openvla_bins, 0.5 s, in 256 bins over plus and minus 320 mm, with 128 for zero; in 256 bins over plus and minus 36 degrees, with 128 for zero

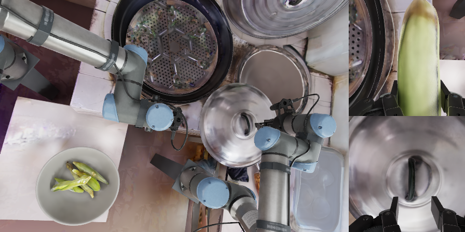R 391 34 985, -26 1 97, 93 -29 25, 45. L -98 -14 903, -19 -6 98, -22 97 1, 50. Camera 1030, 31 -6 -95

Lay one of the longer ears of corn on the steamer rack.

128 128 128 128 128 128 129 157 83 140 130 144 88 26
